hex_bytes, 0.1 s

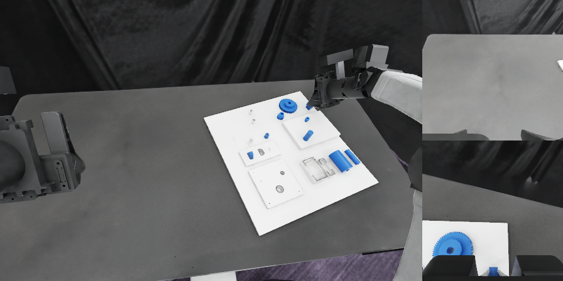R 363 502 483, -28 71 65, 92 0 39, 9. L -233 304 135, -11 68 72, 99 1 15, 74. Camera 536, 3 84 54, 100 -4 0

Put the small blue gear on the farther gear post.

8547FE7B0800800800FFF800800800800800800013
